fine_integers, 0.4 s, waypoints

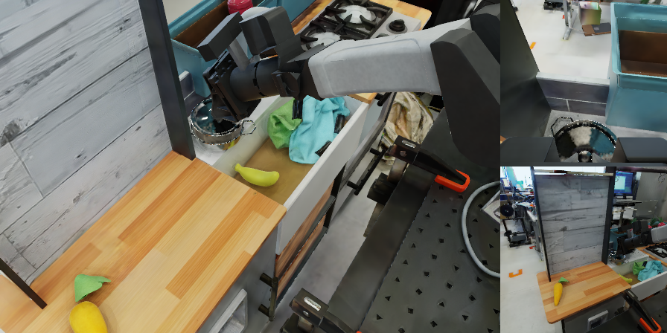R 680 -106 60, 82 12 -56, 16 -99 2, 15. Camera 299 310 603, 37 -50 -78, -80 -60 0
68032,-10622,5961,-27157,-2261,-14478,1453

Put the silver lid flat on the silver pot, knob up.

67684,-10121,4928,-27046,-2431,-14171,0
